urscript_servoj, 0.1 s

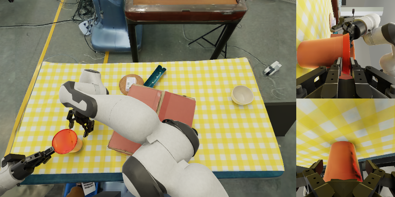R joints 31 59 16 -69 32 105 12, 402 325 77, -66 35 -67, -49 -87 2, 85. L joints 63 36 6 -135 -60 82 38, 305 418 114, 58 -81 1, -1 1 100, 16. Camera 228 -34 876, 40 0 -91, -1 -100 -1
servoj([0.5493, 1.0352, 0.2739, -1.2018, 0.5604, 1.8351, 0.2015]) # right
rq_move(0) # right
servoj([1.0959, 0.6229, 0.0969, -2.3491, -1.0388, 1.4242, 0.6624]) # left
rq_move(207) # left

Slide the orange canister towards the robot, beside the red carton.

servoj([0.5549, 1.0622, 0.2774, -1.1888, 0.5608, 1.8602, 0.1778]) # right
rq_move(254) # left
